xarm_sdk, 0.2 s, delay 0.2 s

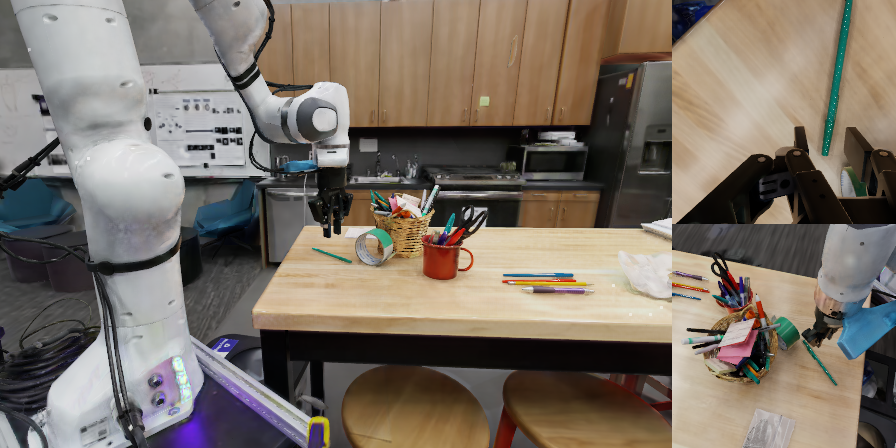R 450 -3 79, 0 1 -100, 100 -9 0, 34. Camera -191 -515 323, 76 59 -26, 61 -79 -1
arm.set_servo_cartesian([449.5, -2.8, 79.4, 179.9, -0.5, 84.8])
arm.set_gripper_position(326)

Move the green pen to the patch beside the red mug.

arm.set_servo_cartesian([462.4, 13.2, 69.3, 179.9, 0.0, 81.5])
arm.set_gripper_position(322)
